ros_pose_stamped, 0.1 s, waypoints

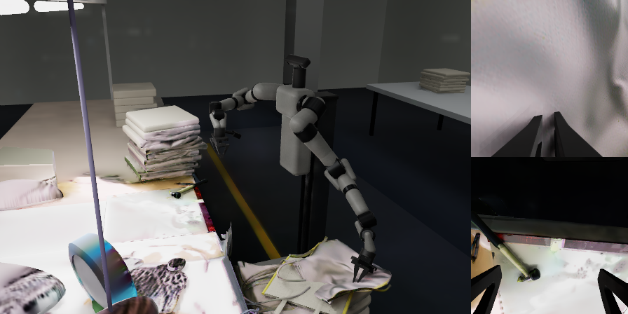R 314 -189 243, 3 0 -100, 6 100 1, 89. L 29 597 -67, 56 23 -79, 63 -74 23, 9. Camera 938 1686 942, -33 -88 -34, -93 35 0
right_pose: {position: {x: 0.3137, y: -0.1895, z: 0.2428}, orientation: {x: 0.029, y: 1.000, z: 0.003, w: 0.012}}
right_gripper: {position: 0.0891}
left_pose: {position: {x: 0.0294, y: 0.5971, z: -0.0675}, orientation: {x: 0.877, y: 0.357, z: 0.320, w: 0.001}}
left_gripper: {position: 0.0089}

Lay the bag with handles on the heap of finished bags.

right_gripper: {position: 0.0889}
left_pose: {position: {x: 0.0249, y: 0.5967, z: -0.0695}, orientation: {x: 0.878, y: 0.363, z: 0.314, w: -0.002}}
left_gripper: {position: 0.0000}
